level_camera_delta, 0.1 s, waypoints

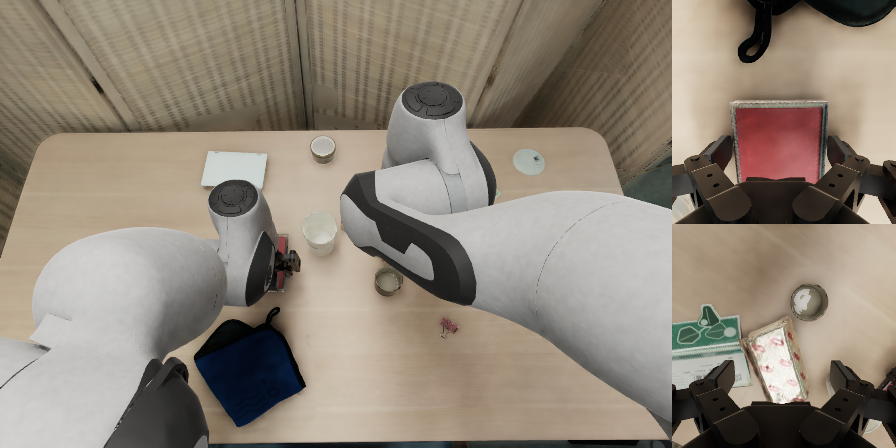R 107 715 343, 0 100 0, -84 0 -54, 85. L -149 865 299, 0 100 1, -100 0 2, 85. Camera 878, 0 90 43, 100 0 0

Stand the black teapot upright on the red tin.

R500500500500500500499 L496430496500500500500
